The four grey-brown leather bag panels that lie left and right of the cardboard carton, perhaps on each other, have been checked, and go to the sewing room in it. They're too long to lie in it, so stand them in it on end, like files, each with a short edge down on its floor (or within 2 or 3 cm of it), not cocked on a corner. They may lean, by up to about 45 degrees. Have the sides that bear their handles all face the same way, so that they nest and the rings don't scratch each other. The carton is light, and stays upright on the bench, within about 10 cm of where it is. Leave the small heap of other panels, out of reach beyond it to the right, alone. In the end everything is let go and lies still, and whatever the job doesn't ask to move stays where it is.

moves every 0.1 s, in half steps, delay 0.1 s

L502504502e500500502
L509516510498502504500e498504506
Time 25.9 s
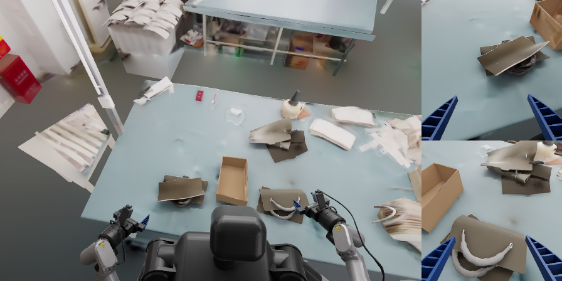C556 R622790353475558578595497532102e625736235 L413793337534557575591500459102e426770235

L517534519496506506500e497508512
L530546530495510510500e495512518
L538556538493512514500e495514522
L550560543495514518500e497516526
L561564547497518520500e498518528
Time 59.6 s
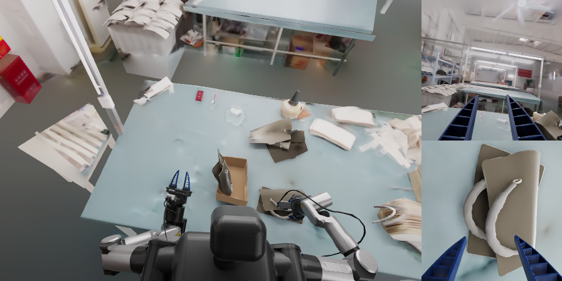C556 R612821346491597521510480597058e633737269 L468754373518454587595484472040e402761284

R498526508500500500483e497506510
R496528504500500502494e499506510
R498522506
R498516504
R498512504
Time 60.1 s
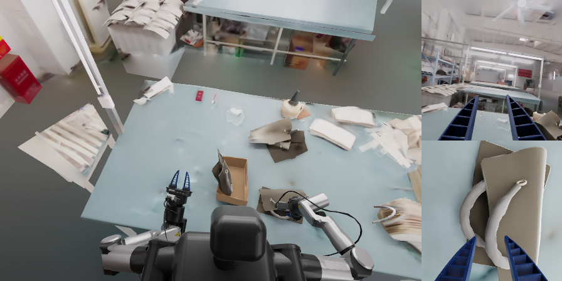C556 R612827348491597521509479597041e632740271 L468754373518454587595484472040e402761284

R500512504
R498512502
R498510502
R498510504
R498510504
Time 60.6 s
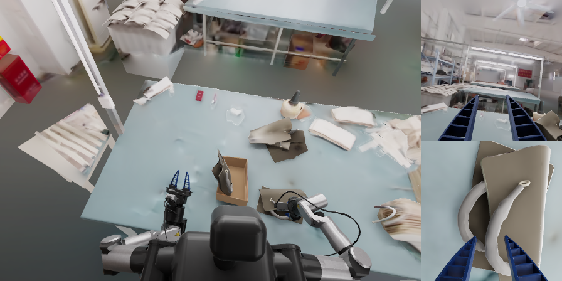C556 R612830348491597522509479597041e631742271 L468754373518454587595484472040e402761284

R498506504500502500460
R500502502500502500460
R500500502500500500473
R500500500500500500485
R500500500500500500485
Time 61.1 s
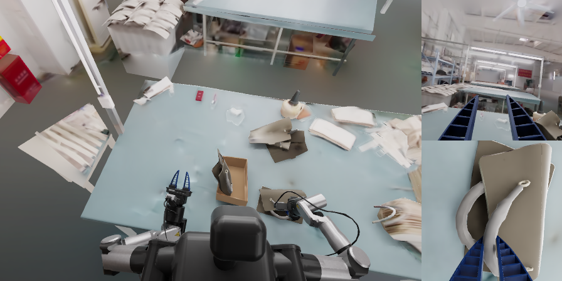C556 R612830349491597522510479597016e631742271 L468754373518454587595484472040e402761284

R500500500500500500485
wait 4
R498490502502504506490
R496480504507508510490
R492462508513510515490
R482452509517512521490
R471442512519510525490
R457436512520510529490
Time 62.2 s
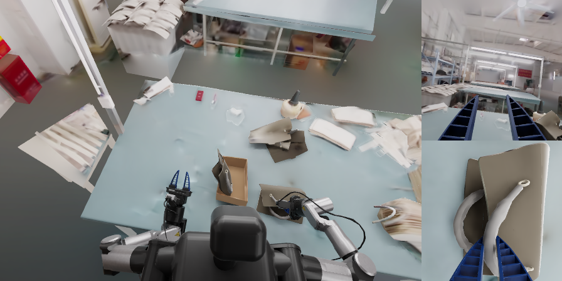C556 R607821351478592533522471593016e632740264 L468754373518454587595484472040e402761284

R441430517522508531490
R429430518522504531490
R419430518520500531490
R415430521518498531490
R411428521518496531490
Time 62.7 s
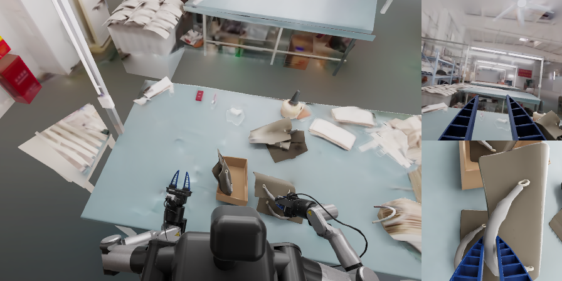C556 R588804355455575548534464587016e631741256 L468754373518454587595484472040e402761284

R409430521516494531490
R409430521516494531490
R409428521516492531490
R411430519514490533490
R415430519514490535490
